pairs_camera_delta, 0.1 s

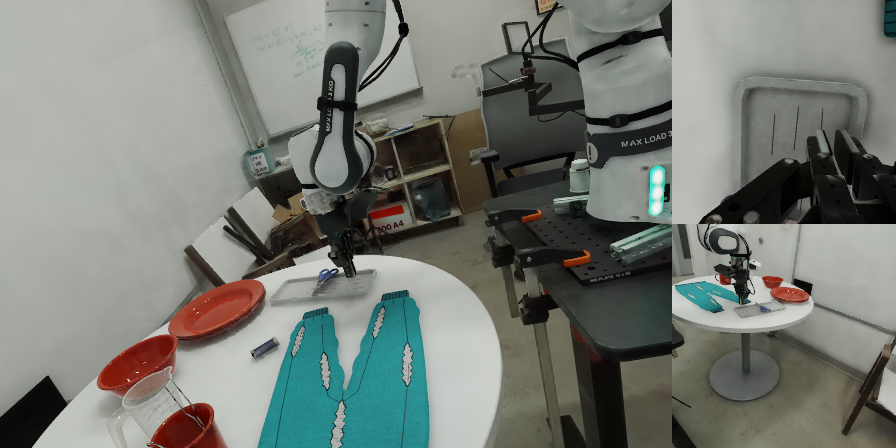R 34 114 923, 32 90 29, -28 38 -88, 12. Camera 439, -30 -90 -30

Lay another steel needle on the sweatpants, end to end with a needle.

position x=+4 y=+17 z=+8 rotation rx=+0.3 ry=+0.2 rz=+0.9 grip=-1
